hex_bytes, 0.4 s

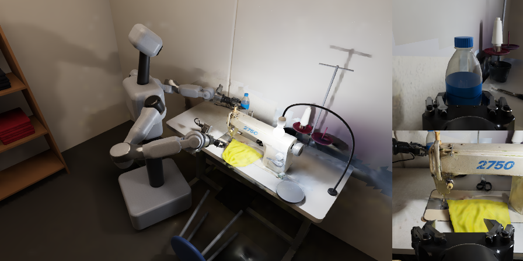R 146 904 1079, 53 56 64, 76 1 -65, 88. L 367 932 1514, 94 26 -21, -22 0 -98, 63. Camera 1834, 0 61 79, 100 0 0

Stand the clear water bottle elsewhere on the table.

8008008008008008000007C07FD80D800800800BF3
